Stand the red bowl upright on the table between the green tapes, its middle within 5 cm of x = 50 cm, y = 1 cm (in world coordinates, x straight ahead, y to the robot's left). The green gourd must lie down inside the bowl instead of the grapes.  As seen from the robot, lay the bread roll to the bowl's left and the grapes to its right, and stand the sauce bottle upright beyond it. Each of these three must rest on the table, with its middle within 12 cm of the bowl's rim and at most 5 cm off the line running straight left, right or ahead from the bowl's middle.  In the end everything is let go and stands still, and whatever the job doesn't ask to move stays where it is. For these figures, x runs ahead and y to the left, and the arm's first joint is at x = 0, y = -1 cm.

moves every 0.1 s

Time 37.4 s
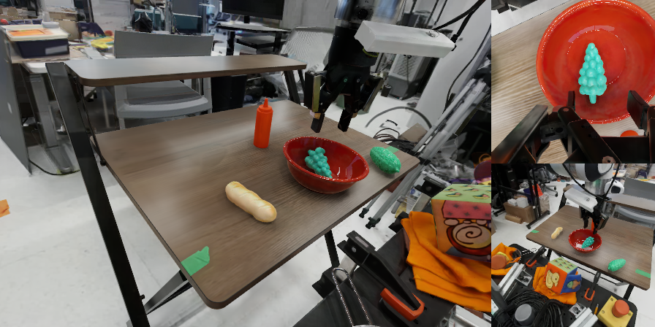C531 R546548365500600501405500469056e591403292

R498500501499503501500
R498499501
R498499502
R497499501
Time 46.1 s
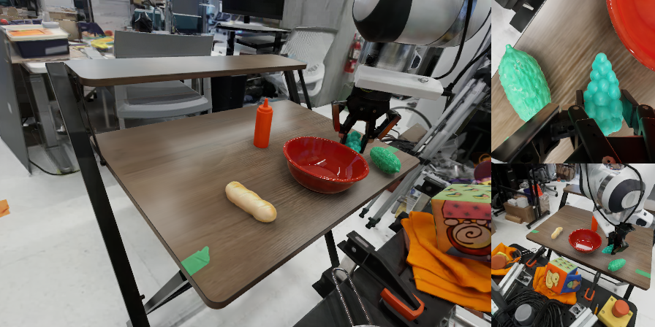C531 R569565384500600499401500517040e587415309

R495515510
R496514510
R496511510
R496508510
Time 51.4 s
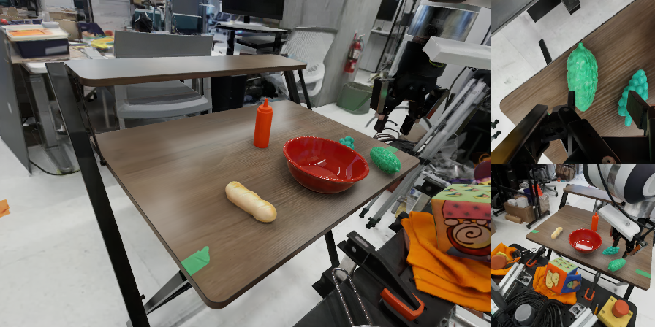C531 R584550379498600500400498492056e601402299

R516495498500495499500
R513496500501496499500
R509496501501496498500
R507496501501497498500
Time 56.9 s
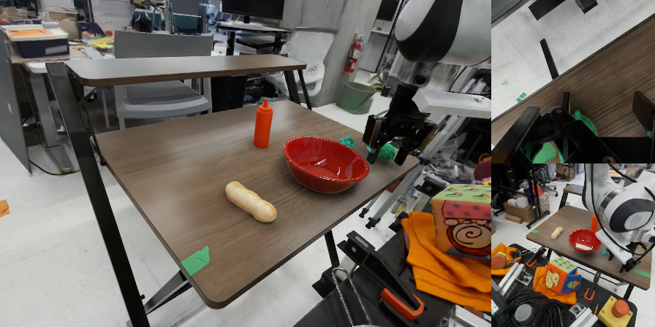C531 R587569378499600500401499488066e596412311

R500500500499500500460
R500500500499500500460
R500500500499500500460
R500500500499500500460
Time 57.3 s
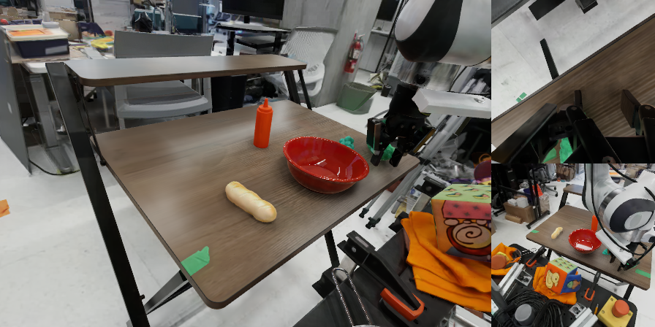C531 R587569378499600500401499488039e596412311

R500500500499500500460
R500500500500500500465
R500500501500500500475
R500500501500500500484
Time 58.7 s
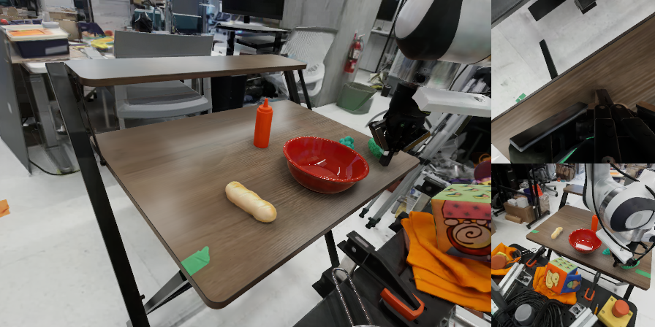C531 R587567378499600500401499488000e597410310

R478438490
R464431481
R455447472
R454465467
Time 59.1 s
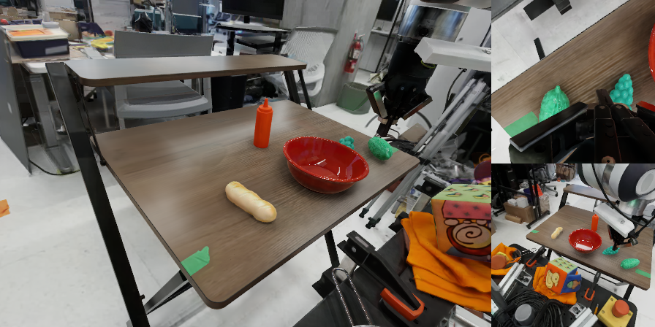C531 R576549376498600500401498487000e600402299

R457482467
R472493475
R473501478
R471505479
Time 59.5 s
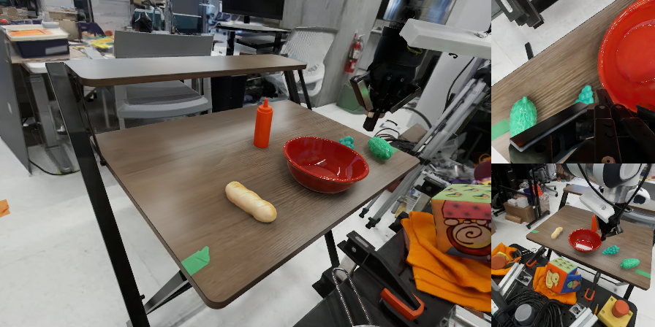C531 R565546369498600499401498487000e599399293

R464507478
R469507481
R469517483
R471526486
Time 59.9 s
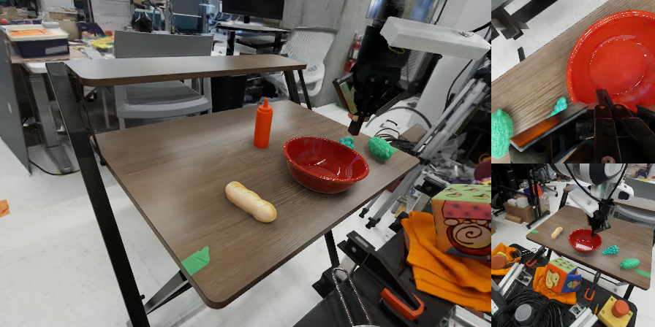C531 R556547363498600498401497487000e596400292

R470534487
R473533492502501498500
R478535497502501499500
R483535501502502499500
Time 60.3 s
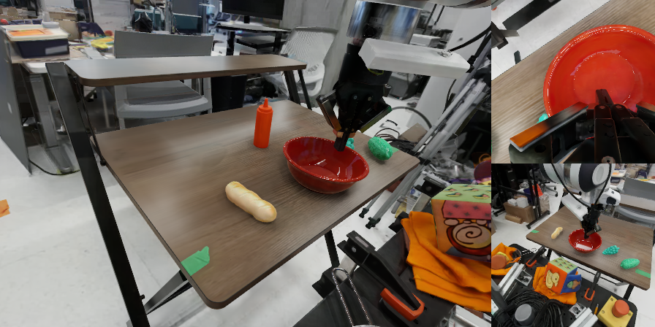C531 R550554359499600498401499486000e591403293

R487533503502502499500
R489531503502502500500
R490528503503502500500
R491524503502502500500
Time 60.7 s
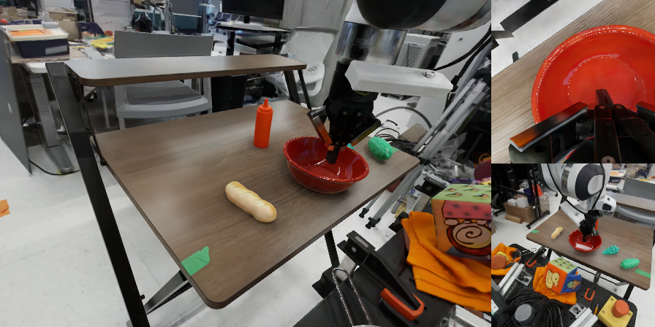C531 R549560359500600498401500486000e587406296

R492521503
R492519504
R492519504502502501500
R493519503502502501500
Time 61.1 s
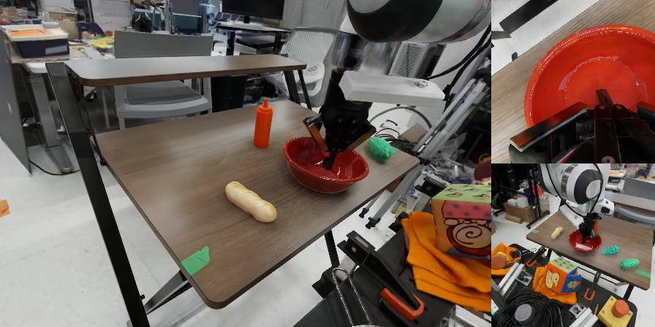C531 R548563359500600498401500487000e585408298

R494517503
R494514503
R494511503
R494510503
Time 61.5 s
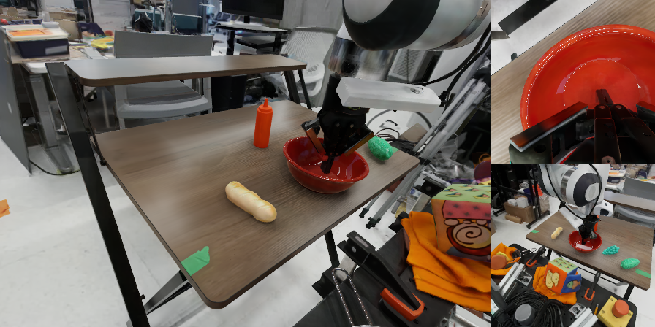C531 R548565359500600498401500487000e584410298

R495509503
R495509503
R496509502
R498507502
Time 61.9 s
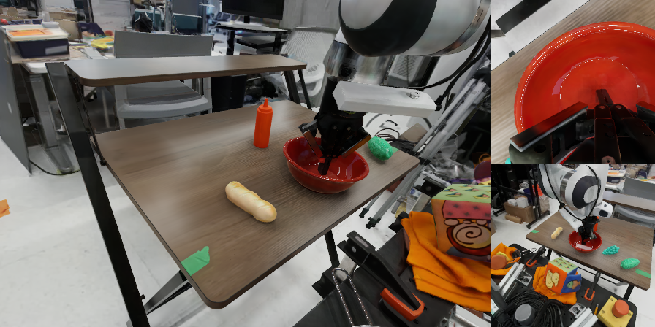C531 R547567359500600499401500488000e583411299

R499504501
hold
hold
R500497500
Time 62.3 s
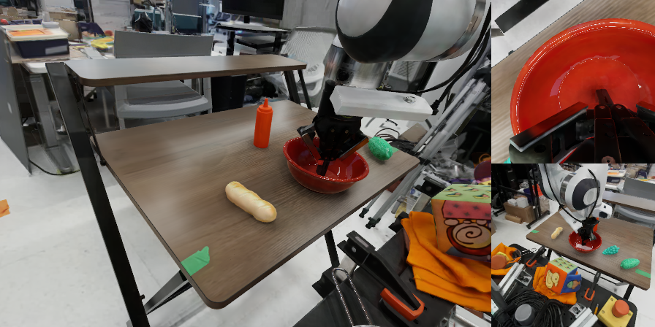C531 R546568360500600500401500488000e582412300

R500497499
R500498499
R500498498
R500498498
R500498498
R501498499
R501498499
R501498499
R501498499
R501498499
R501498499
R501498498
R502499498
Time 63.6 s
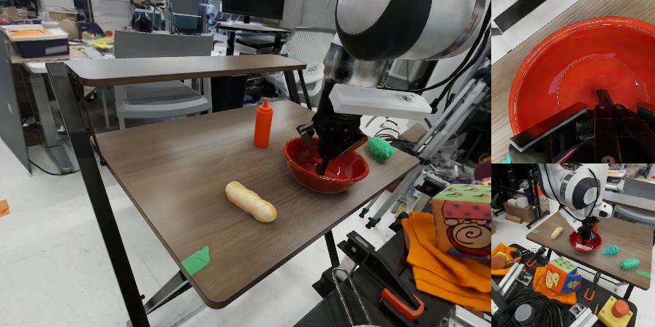C531 R546567360499600500401499488000e582411300

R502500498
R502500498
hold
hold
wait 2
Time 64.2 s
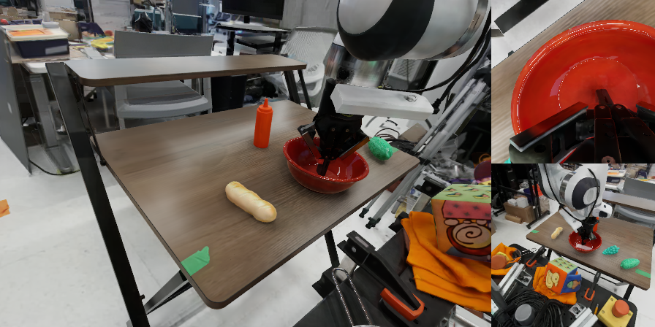C531 R546567359499600500401499488000e583411299

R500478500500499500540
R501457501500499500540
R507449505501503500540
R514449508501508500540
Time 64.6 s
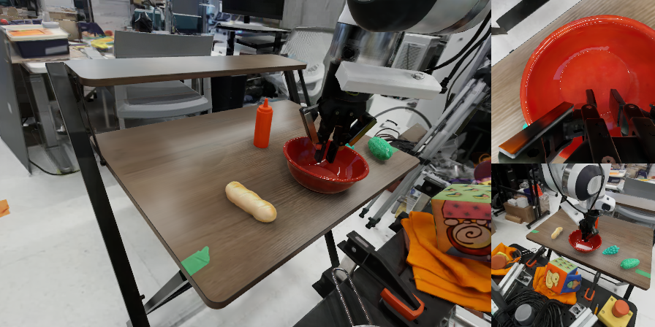C531 R546558361499600500401499490025e587407296

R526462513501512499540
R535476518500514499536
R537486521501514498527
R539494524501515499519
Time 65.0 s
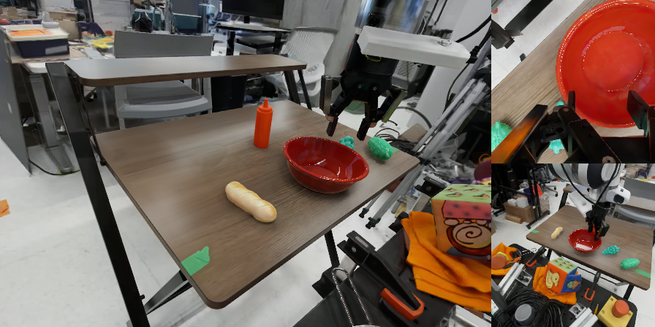C531 R556549366499600500400499504060e594402293

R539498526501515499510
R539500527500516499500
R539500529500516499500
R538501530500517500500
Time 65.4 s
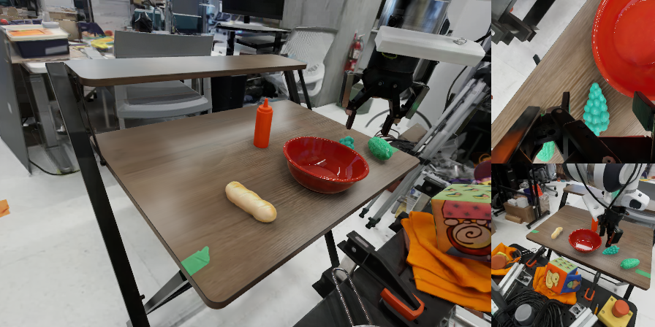C531 R568549373500600500402500519066e597401295

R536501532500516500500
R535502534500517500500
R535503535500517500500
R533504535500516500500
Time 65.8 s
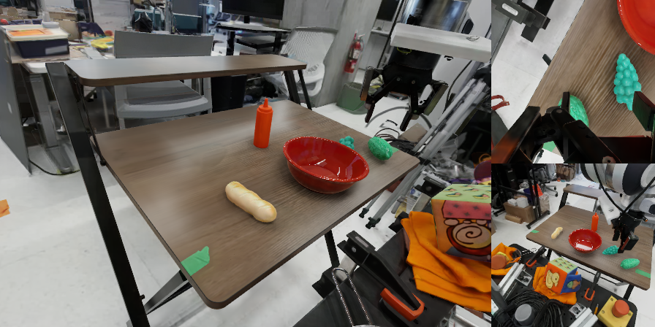C531 R580547380499600500406499534066e600401298

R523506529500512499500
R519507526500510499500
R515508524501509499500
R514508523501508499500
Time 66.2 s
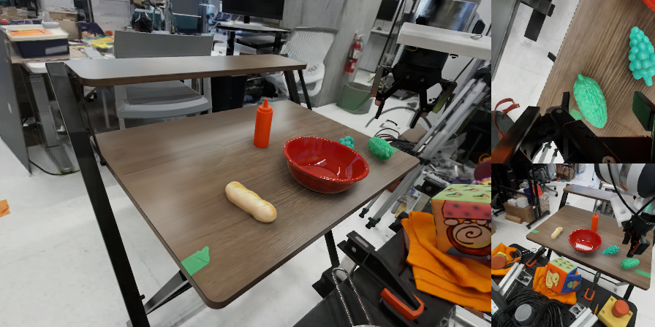C531 R587547385499600500410499544066e601402300

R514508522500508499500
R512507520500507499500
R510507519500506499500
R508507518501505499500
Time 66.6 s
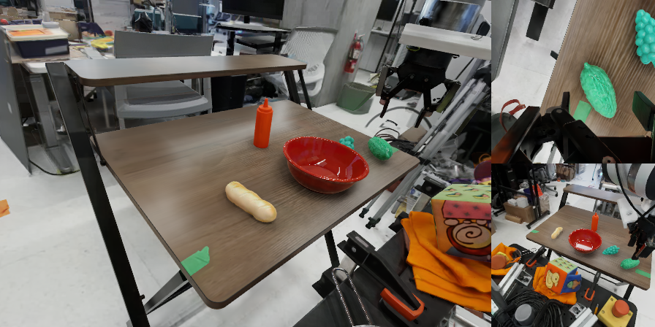C531 R591547388499600500413499549066e601403302

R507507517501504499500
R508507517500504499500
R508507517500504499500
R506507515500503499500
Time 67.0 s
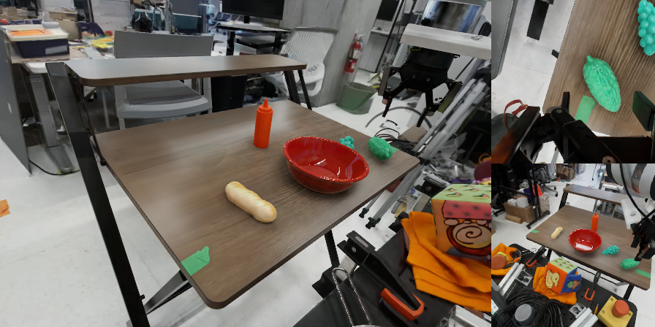C531 R593547389499600500414499551066e601404303

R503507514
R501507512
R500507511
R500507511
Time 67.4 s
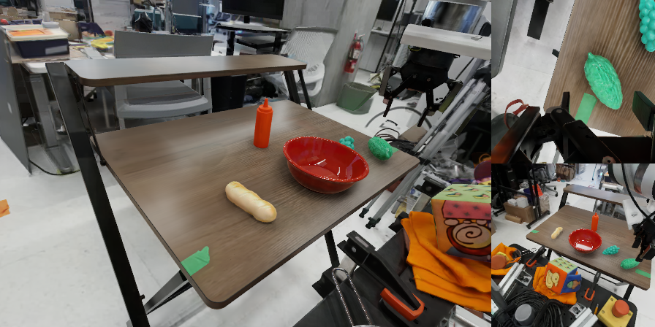C531 R593548390499600500415499552066e601404303

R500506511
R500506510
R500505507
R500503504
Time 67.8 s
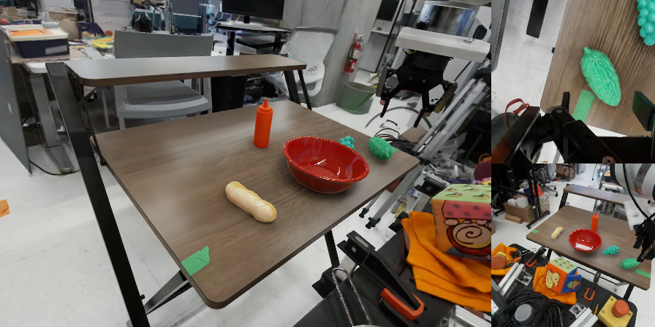C531 R593549392500600500415500553066e600406305

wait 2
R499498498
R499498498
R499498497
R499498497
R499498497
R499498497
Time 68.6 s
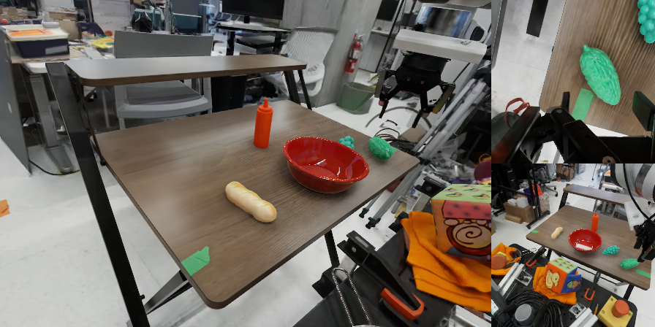C531 R593550393500600500415500553066e599406306

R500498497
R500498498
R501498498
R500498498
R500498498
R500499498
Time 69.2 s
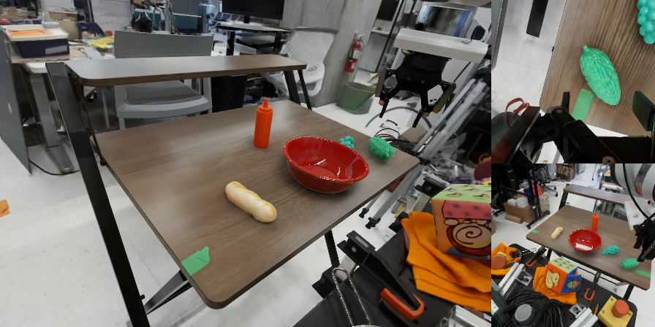C531 R593549393500600500415500553066e599406305

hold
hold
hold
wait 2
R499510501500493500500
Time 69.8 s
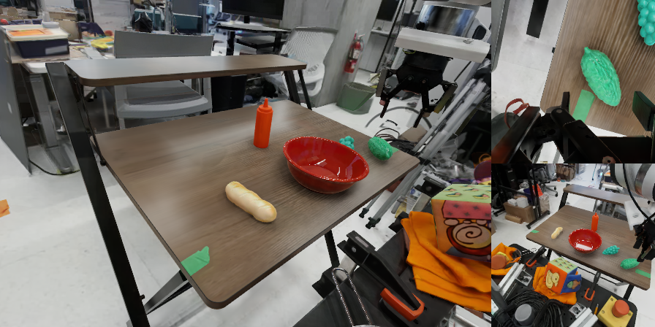C531 R593549392500600500415500552066e599406305

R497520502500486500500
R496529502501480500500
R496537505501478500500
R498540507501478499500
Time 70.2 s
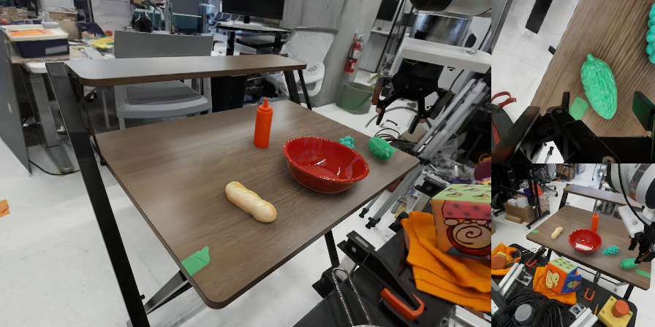C531 R592554390499600499406500535066e599408307

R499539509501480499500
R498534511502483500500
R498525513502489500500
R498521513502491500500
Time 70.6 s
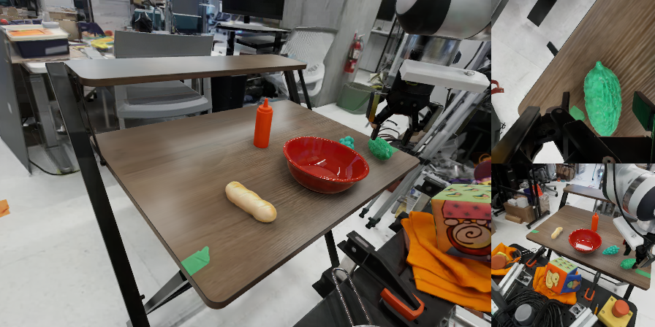C531 R592561390500600499402500519066e598411312

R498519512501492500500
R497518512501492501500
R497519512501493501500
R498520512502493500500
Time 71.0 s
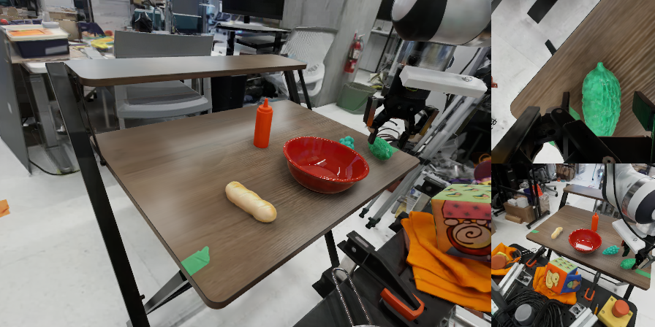C531 R591564390500600499401500511066e597413313

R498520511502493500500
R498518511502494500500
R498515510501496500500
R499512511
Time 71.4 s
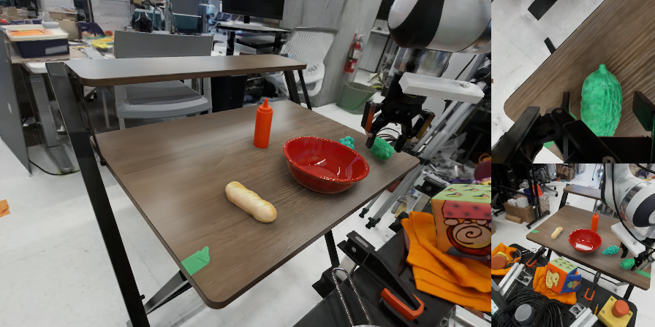C531 R591566390500600499400500506066e597414315

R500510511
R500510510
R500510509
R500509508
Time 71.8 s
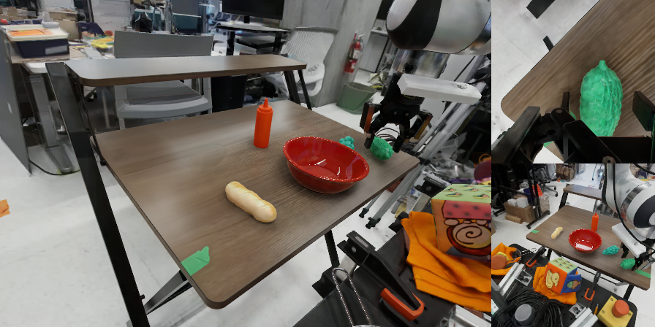C531 R591567392499600499400499505066e597415316

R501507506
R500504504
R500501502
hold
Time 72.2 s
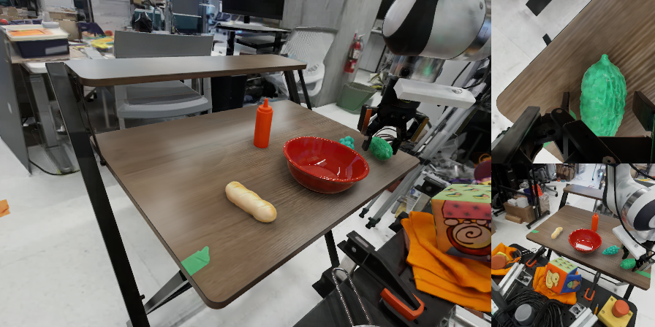C531 R591569393499600500400499505066e597417318

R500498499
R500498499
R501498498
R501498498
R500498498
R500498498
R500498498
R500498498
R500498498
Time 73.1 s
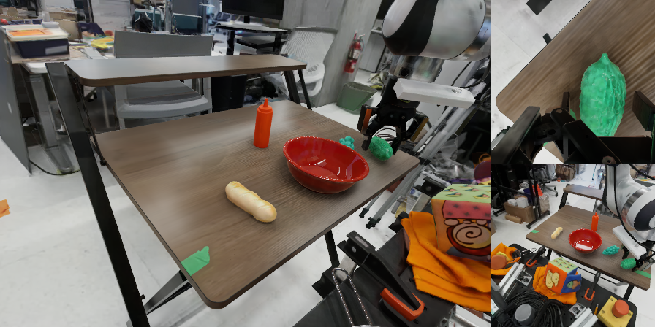C531 R591569393500600500400500505066e597417318

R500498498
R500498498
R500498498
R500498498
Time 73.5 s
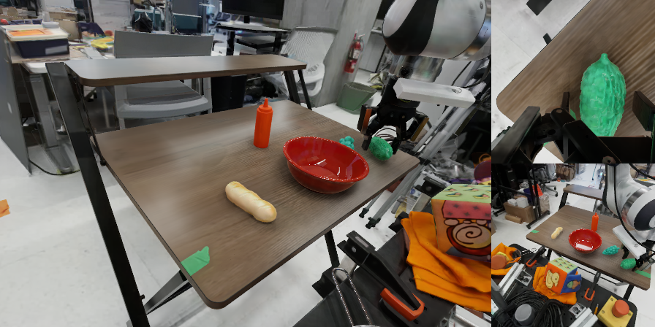C531 R591569393500600500400500505066e597417318

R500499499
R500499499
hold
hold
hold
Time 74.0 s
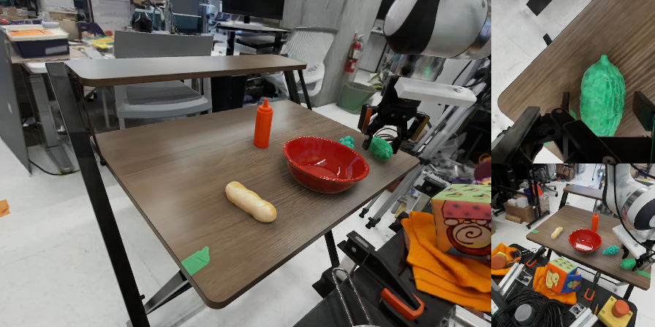C531 R591569393500600500400500505066e598417317

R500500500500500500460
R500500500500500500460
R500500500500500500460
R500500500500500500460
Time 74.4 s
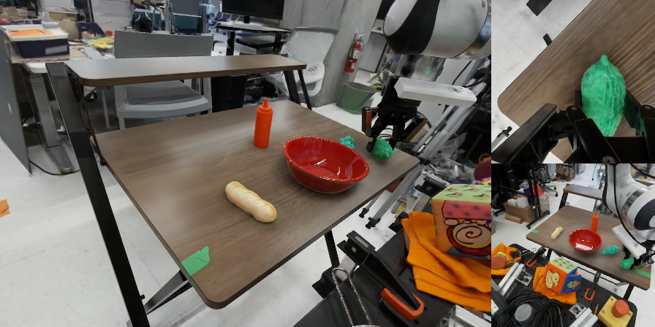C531 R591569393500600500400500505044e598417317

R500500500500500500460
R500500500500500500460
R500500500500500500460
R500500500500500500460
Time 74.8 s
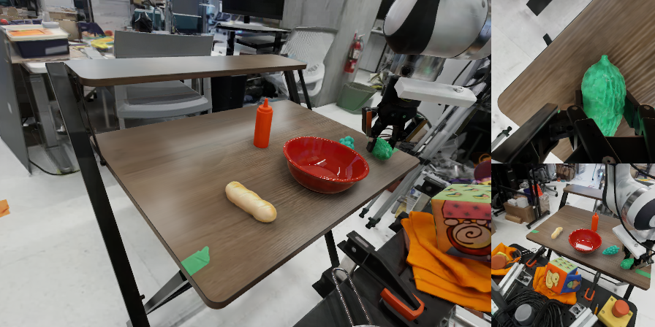C531 R591569393500600500400500505042e598417317

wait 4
R499479499
R498458499
R488443490
R479435480
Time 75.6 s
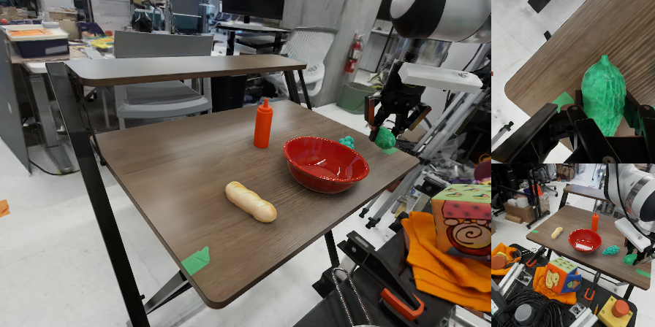C531 R589560394500600501400500505042e599412313

R469447470
R464461465
R466476464
R467487465
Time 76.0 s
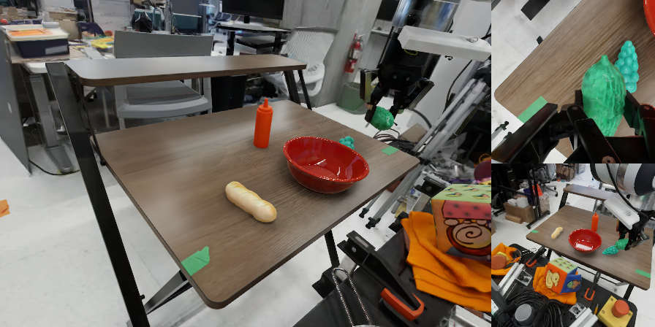C531 R578548385499600501400499505042e600403302

R468493467
R469495470
R467497471
R465498471
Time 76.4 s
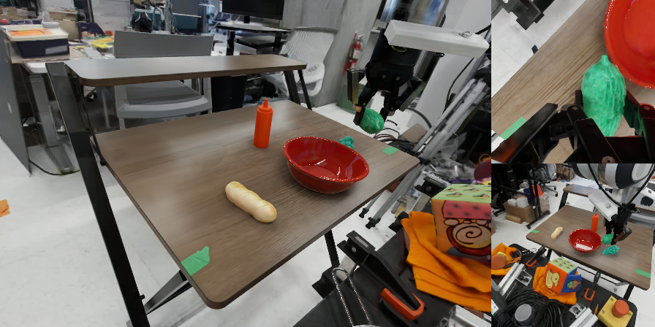C531 R568547376500600500400500505042e598401297

R465499472
R463503472
R463506473
R464509475
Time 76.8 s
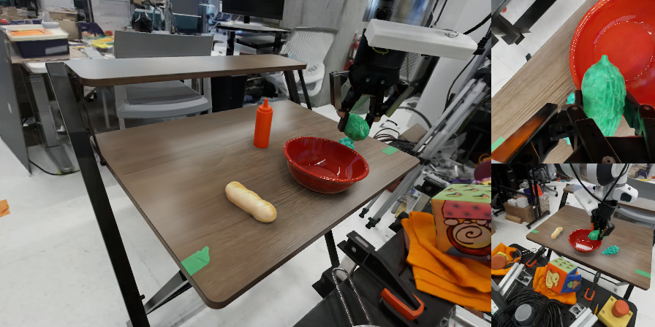C531 R557548367500600499400500505042e596401294

R467518478
R471526482
R475532486
R483528493
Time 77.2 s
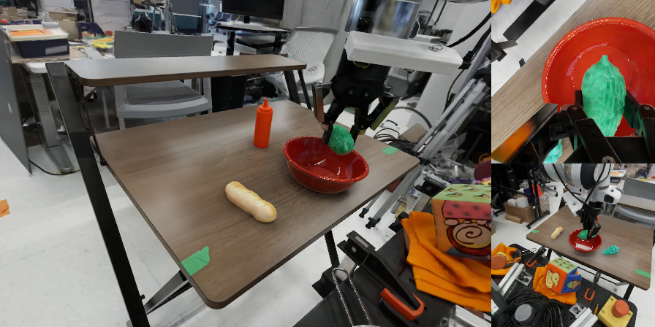C531 R549552360500600500400500504042e592402293

R488529498
R492528503
R492527505
R492526505
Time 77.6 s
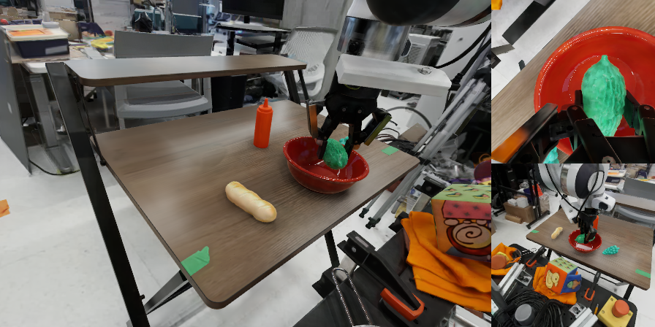C531 R548558358501600500400501504042e588405295

R492524506
R492521507
R492519508
R492518508
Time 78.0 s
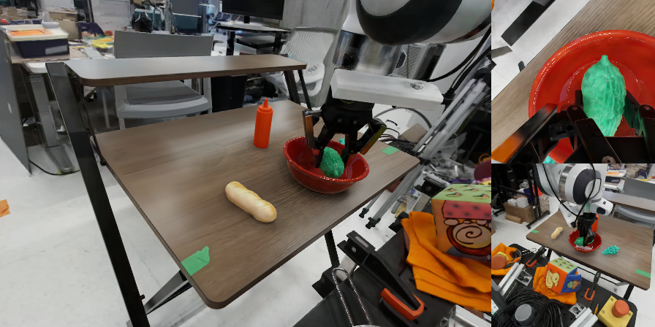C531 R548562357501600500400501505042e586407297

R492518508
R493517507
R493514507
R494512508
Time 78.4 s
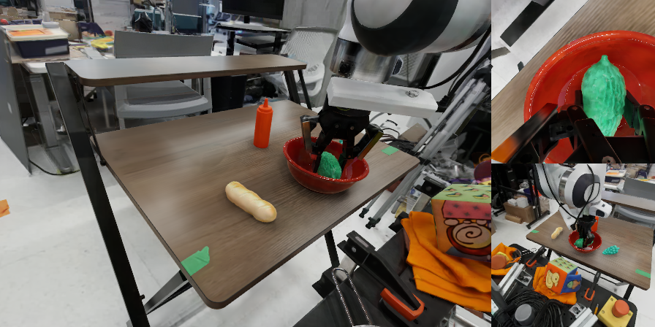C531 R548565357501600500400501505042e585409298

R494509508
R494508508
R494508507
R494508507
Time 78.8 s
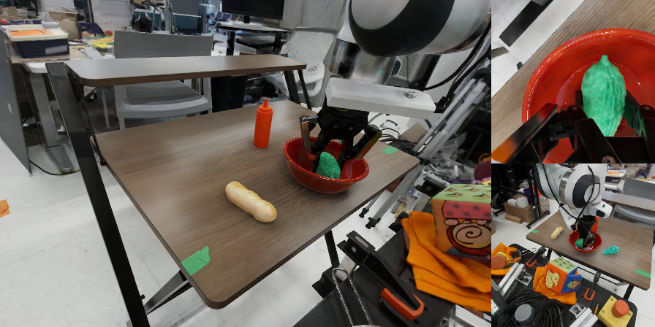C531 R547565358501600500400501506042e584410299

R495507506
R496506505
R498504503
hold
